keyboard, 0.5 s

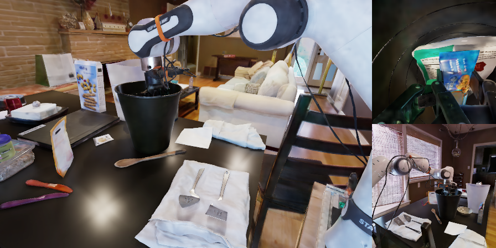R -104 299 799, 13 99 -7, -74 5 -67, 39. Camera 479, 2 41 91, 100 -4 0

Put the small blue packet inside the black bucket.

> a7 f29 s1 x39
